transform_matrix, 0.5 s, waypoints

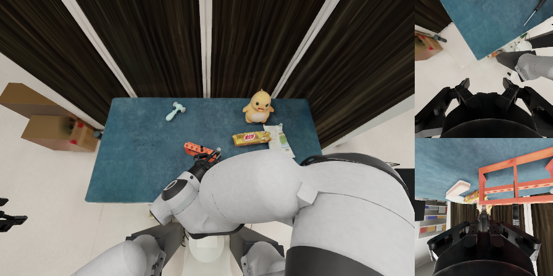R 400 -35 141, 75 -57 -34, 60 80 0, 15. L 153 540 322, -2 -3 -100, -46 -89 3, 85. Camera 188 -11 830, 39 2 -92, 5 -100 0
right matrix: -0.265 0.604 0.751 0.400 0.206 0.797 -0.568 -0.035 -0.942 0.004 -0.335 0.141; gripper: 0.015
left matrix: 0.889 -0.457 -0.017 0.153 -0.457 -0.889 -0.026 0.540 -0.004 0.031 -1.000 0.322; gripper: 0.085

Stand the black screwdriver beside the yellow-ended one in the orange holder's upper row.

right matrix: -0.266 0.608 0.748 0.400 0.197 0.794 -0.576 -0.034 -0.944 -0.006 -0.331 0.120; gripper: 0.000
left matrix: 0.889 -0.457 -0.017 0.153 -0.457 -0.889 -0.027 0.540 -0.003 0.032 -0.999 0.322
